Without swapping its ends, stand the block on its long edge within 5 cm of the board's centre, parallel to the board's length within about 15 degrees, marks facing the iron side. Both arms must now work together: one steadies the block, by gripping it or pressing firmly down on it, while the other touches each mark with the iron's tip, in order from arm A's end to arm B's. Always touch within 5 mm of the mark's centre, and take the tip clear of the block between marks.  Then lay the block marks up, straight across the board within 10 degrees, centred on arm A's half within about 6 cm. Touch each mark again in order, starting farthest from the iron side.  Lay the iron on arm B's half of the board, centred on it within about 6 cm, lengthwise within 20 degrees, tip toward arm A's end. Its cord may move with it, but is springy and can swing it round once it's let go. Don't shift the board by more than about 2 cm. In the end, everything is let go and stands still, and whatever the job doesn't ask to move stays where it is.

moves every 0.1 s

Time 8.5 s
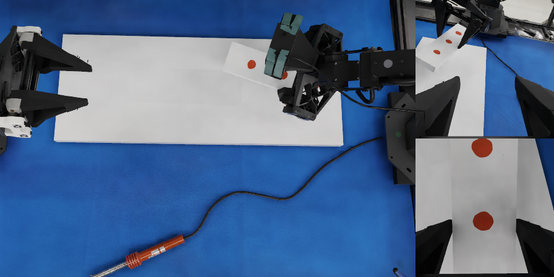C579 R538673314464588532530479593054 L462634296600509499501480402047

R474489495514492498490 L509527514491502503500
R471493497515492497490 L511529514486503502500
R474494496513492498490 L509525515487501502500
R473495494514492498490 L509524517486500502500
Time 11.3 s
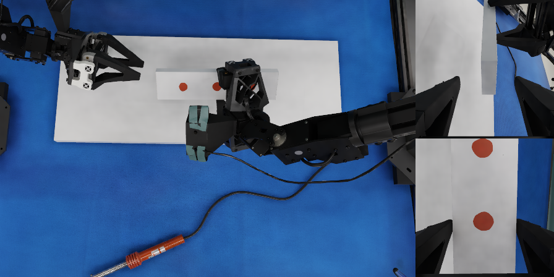C579 R509672308459565564499430571054 L475668314598514485500429430046

R500496500 L500498500
hold
hold
hold
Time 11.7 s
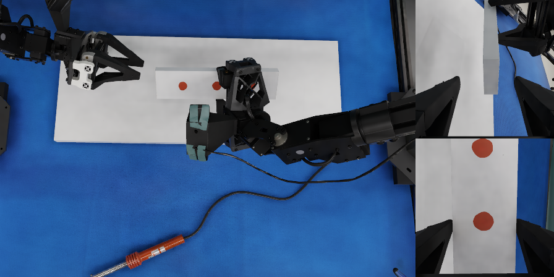C579 R509671308458565564500430571054 L475667314598514486499429429046

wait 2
L506501498
L511501497
L523504492
L533508488
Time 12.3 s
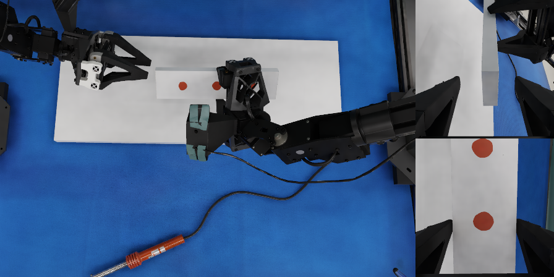C579 R509671308458565564500430571054 L480667314598513487499430429046

L530509489
L523507492
L513506497
L506505498
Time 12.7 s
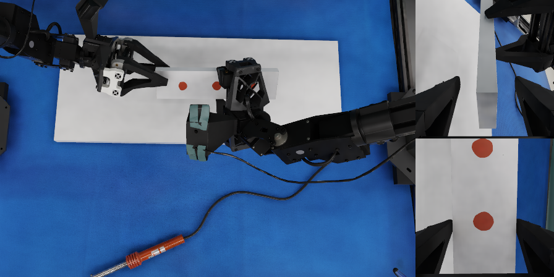C579 R509671308458565564500430571054 L487668312598513486499430429046

L503505498499500502460
L502504497499500502460
L501504496499501502467
L501502497499501501485
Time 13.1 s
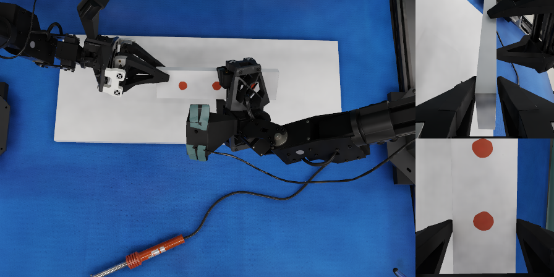C579 R509671308459565564500430571054 L487668312598514487500430429016

L501502497499501501485
L501501497499501501485
R500500501500500500514 L501502498
R500500501500500500512 L501502498
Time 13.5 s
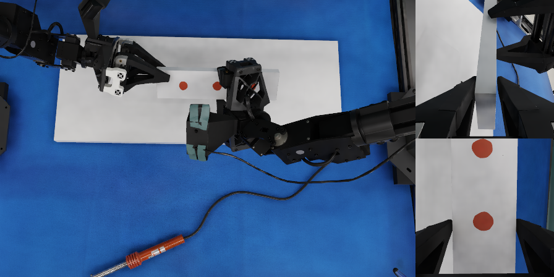C579 R509671308459565564500430571060 L487669312598515486501429429016

R499500500500500500510 L500501497
hold
hold
hold
hold
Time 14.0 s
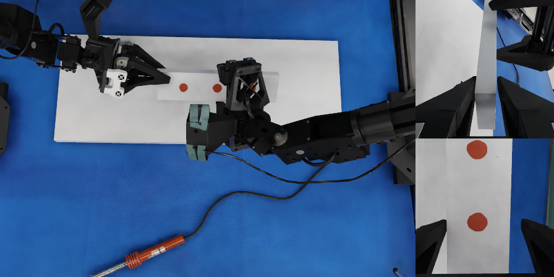C579 R509671308459565564500430571065 L488669312598515486501429430016

R501495496
R503489491
R503479480499499500500
R503474473
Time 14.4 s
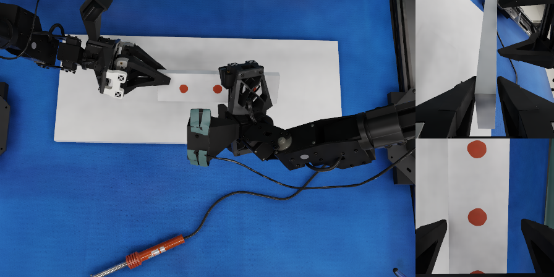C579 R509667305459566563499430572065 L488669311598515485500429430016

R502476474498499500500
R497489469494497499500 L499501503504499500490
R492498465490496499500 L498502502507499499490
R491501466490495499500 L498503501507499499490
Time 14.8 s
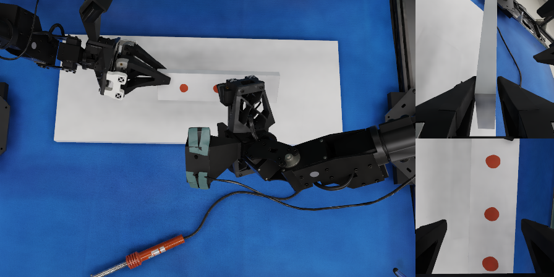C579 R508662294457570557496435576065 L488669311598515486500433426016

R489507464489494499500 L496505500509499500490
R486512462488493499500 L495507500511500500490
R484516461487493498500 L494508500513500501490
R484518459486493497500 L494508500513499501490
